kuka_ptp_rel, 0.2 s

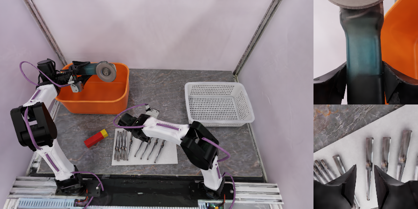R joints 59 114 84 -50 30 81, 252 21 58, 50 -11 -86, -38 -92 -11, 30. L joints 18 111 84 1 80 97, 514 301 253, 45 -89 -8, -33 -8 -94, 56. Camera -119 -44 913, 55 0 -84, 2 -100 1

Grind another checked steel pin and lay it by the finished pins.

R: PTP_REL {A1 -0.11, A2 0.03, A3 -0.13, A4 0.17, A5 -0.03, A6 -0.13}
R: GRIP(30.8)
L: GRIP(17.1)
